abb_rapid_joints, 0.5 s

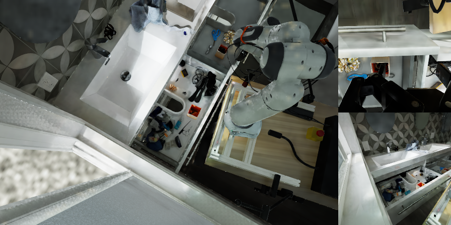R joints -51 -1 -26 -156 20 156 -84, 97 -390 -38, 13 1 -99, 20 98 3, 88. Camera 303 345 1194, 7 -20 -98, -94 -33 0
MoveAbsJ [-50.7,-0.6,-26.3,-156.4,20.3,156.1,-83.6], vmax, fine, tool0;
g_MoveTo 87.6;

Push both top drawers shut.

MoveAbsJ [-49.3,-9.7,-34.4,-168.4,33.2,161.8,-102.4], vmax, fine, tool0;
g_MoveTo 88.2;
